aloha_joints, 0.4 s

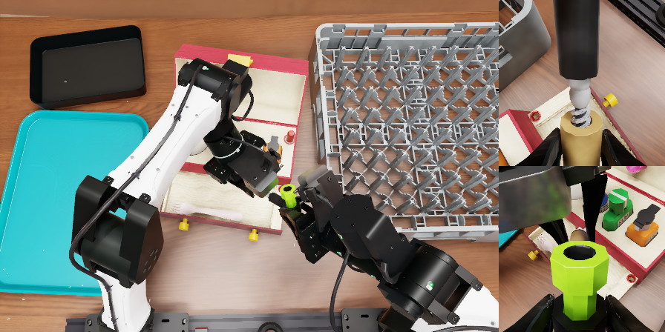R joints 48 49 45 -38 1 16, 193 -44 230, 54 57 -62, 59 -78 -20, 29. L joints -26 114 100 -90 35 113, 250 17 174, -44 -42 -80, -70 71 2, 22. Camera 32 36 907, 33 -1 -94, -2 -100 1
[-0.446, 1.990, 1.741, -1.568, 0.606, 1.971, 0.25, 0.834, 0.850, 0.787, -0.656, 0.009, 0.271, 0.32]

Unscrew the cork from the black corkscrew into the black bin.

[-0.446, 1.990, 1.740, -1.568, 0.607, 1.968, 0.18, 0.849, 0.832, 0.785, -0.661, 0.036, -0.830, 0.27]
